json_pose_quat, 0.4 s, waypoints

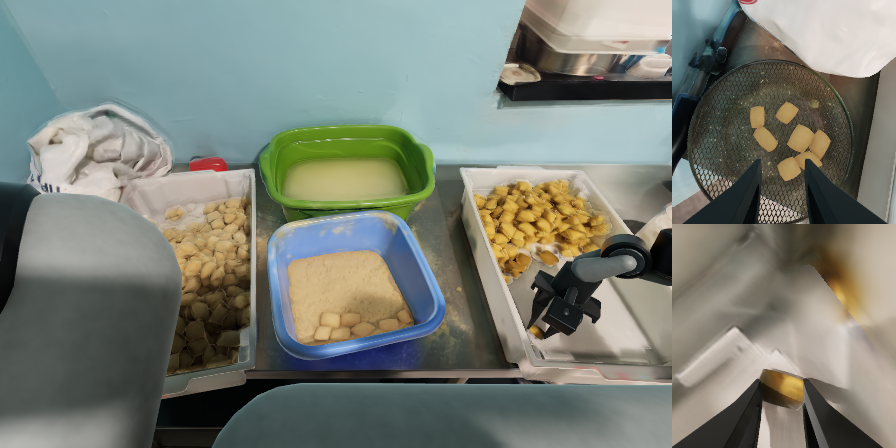R 355 -318 17, -26 23 -94, 66 75 1, 25. L 341 598 164, 51 24 -83, 43 -90 0, 27. Base. Camera 62 59 585, 70 0 -71, 0 -100 1
{"right": {"position": [0.355, -0.318, 0.017], "rotation": [0.165, -0.345, -0.922, -0.066], "gripper": 0.025}, "left": {"position": [0.341, 0.598, 0.164], "rotation": [0.065, -0.933, -0.208, -0.287], "gripper": 0.027}, "base": [0.000, 0.000, 0.000]}

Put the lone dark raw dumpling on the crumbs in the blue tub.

{"right": {"position": [0.361, -0.323, 0.051], "rotation": [0.163, -0.346, -0.922, -0.066], "gripper": 0.024}, "left": {"position": [0.342, 0.599, 0.163], "rotation": [0.065, -0.934, -0.206, -0.286], "gripper": 0.029}}
